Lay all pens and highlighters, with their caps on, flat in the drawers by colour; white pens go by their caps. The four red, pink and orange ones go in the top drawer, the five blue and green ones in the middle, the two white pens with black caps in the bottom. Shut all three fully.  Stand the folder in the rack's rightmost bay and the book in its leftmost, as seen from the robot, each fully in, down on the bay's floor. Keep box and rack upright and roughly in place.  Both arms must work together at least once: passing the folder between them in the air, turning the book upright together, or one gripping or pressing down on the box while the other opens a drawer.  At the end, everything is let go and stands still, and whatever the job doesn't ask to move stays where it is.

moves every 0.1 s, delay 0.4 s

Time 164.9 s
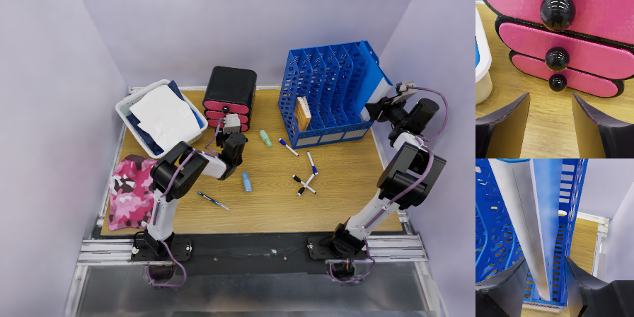C561 R621689418470513594595498531041 L483718409482515597598501518048

R501502500 L502498501
L501498500
R500499487500499500500 L501498500
R500498474500497500500
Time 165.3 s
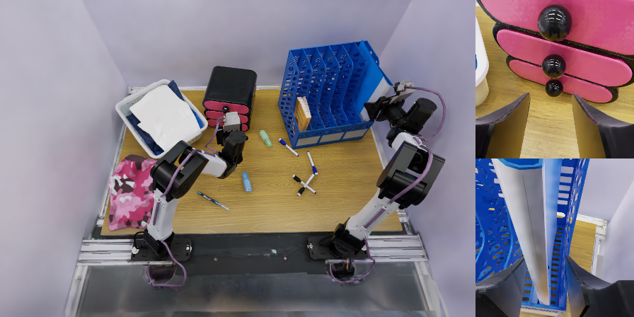C561 R621689419471513595595496530042 L484717410483515597598499517048

R502496462
R504483458502497499500
R504473465504497498500
R501474470504497498500
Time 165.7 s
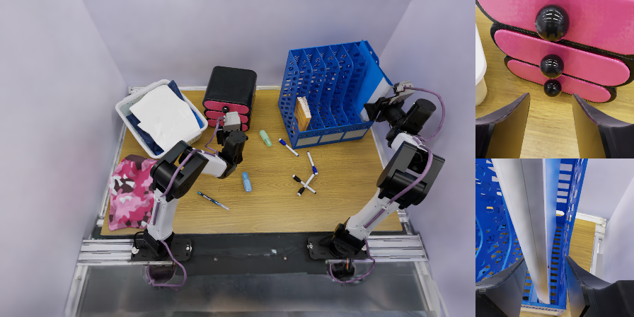C561 R621691418472514595596497529042 L484717410484515598599498516048

R498483474502497500500
R498490475
R500490477
R499488482
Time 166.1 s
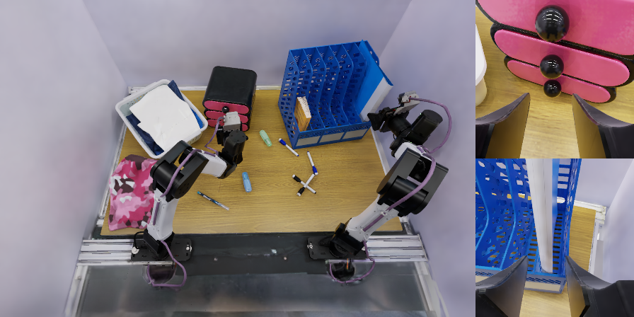C561 R623690408472514595596496529042 L485717410484514598599498516048

R498487484501498500500
R497488484
R498489483
R499489483
